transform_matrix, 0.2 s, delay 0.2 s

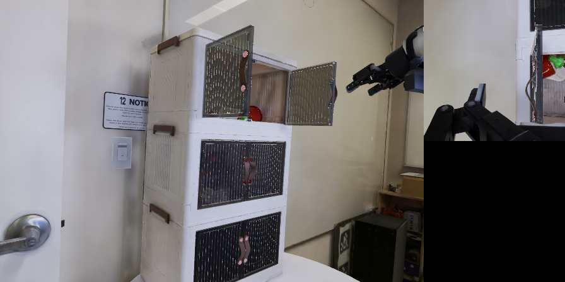R 547 -228 681, 88 -22 -43, 25 97 0, 87. Camera 153 569 540, 82 -57 -3, -57 -82 5
matrix: -0.416 0.247 0.875 0.547 0.102 0.969 -0.224 -0.228 -0.903 -0.004 -0.429 0.681; gripper: 0.087

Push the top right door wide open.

matrix: -0.416 0.245 0.876 0.550 0.099 0.970 -0.224 -0.228 -0.904 -0.007 -0.427 0.683
